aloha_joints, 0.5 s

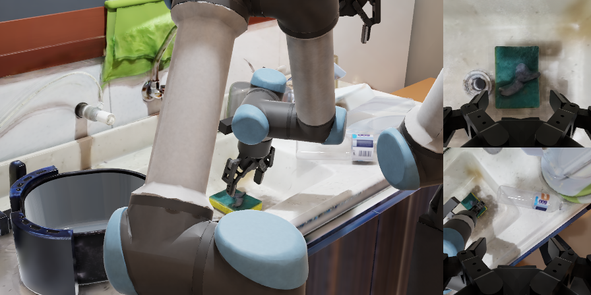R joints -204 -117 115 -89 -89 17, 333 -300 313, 3 0 -100, -65 -76 -2, 85. L joints -240 -52 106 -150 -78 -60, 470 -143 -41, 24 1 -97, 1 -100 0, 85. Camera -449 796 636, 67 -63 -40, -69 -73 0
[-4.191, -0.915, 1.842, -2.615, -1.362, -1.043, 1.00, -3.552, -2.045, 2.012, -1.562, -1.560, 0.303, 1.00]

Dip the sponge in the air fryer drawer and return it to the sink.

[-4.175, -0.869, 1.828, -2.648, -1.362, -1.036, 1.00, -3.552, -2.045, 2.012, -1.562, -1.560, 0.303, 1.00]
